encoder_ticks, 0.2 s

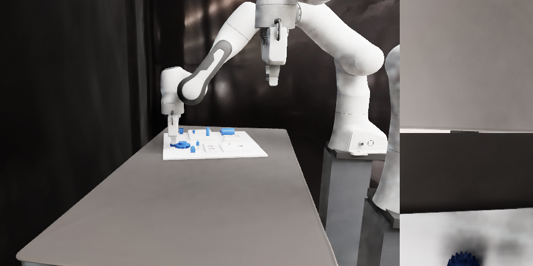R joints 4 48 -1 -94 1 142 36, 675 -212 32, -1 0 -100, 20 -98 0, 24. L joints 1 -38 0 -159 -1 121 45, 331 255 315, 1 -2 -100, 3 -100 2, 78. Camera 381 1052 374, 14 -96 -23, -99 -15 0
2095,2596,2034,975,2063,3663,2456,24,2057,1612,2052,239,2038,3427,2561,78

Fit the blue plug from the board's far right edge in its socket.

2096,2596,2034,974,2063,3665,2456,24,2057,1612,2052,239,2038,3427,2561,78
